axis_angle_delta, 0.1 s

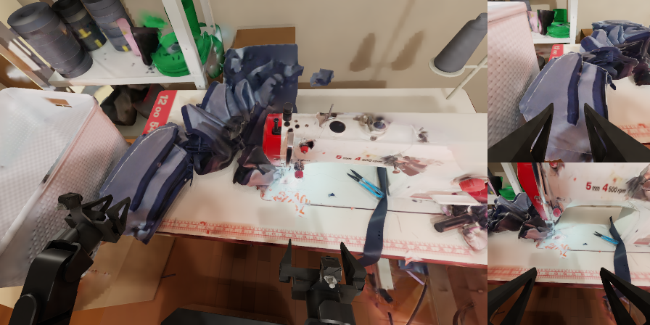R 415 -255 100, 92 3 -39, 4 -100 1, 99. L 471 214 108, 90 -3 -44, -4 -100 0, 48. Camera 341 -175 592, 46 16 -87, 12 -99 -12

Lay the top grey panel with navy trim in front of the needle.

right position: -2.8 -1.2 0.6; rotation: 0.08 -0.25 0.96 3.4
left position: 2.7 -0.7 -0.8; rotation: 0.11 0.94 -0.33 4.6; gripper: 4.1
